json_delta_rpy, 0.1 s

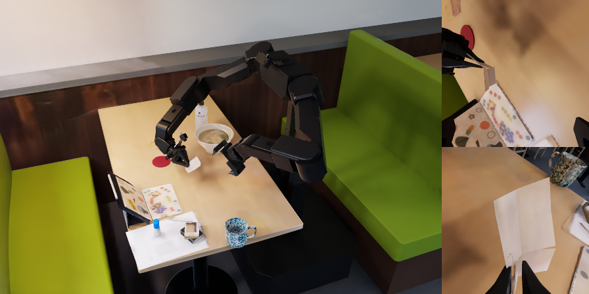R 446 -3 85, -43 83 -35, 77 54 34, 8. L 336 151 175, 31 -60 -74, -48 57 -67, 100. Camera 834 1478 1225, -29 -77 -56, -94 35 0

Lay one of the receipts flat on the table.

{"right": {"position": {"x": 0.3, "y": 0.8, "z": -7.1}, "rotation": {"roll": -2.2, "pitch": -2.0, "yaw": -0.5}, "grip": 0.00}, "left": {"position": {"x": 6.6, "y": 3.0, "z": -0.6}, "rotation": {"roll": 0.4, "pitch": 0.8, "yaw": 2.8}, "grip": 0.60}}
